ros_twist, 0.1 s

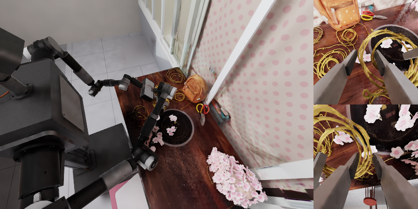R 528 -10 140, 5 9 -99, -43 -90 -11, 23. L 566 80 146, 64 -31 -70, -44 -90 0, 32. Camera 315 -433 971, 21 48 -85, 92 -40 0

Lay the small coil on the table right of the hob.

right_twist: {linear: {x: 0.000, y: 0.000, z: 0.000}, angular: {x: 0.00, y: 0.00, z: 0.00}}
right_gripper: {position: 0.007}
left_twist: {linear: {x: 0.000, y: 0.000, z: 0.000}, angular: {x: 0.00, y: 0.00, z: 0.00}}
left_gripper: {position: 0.021}
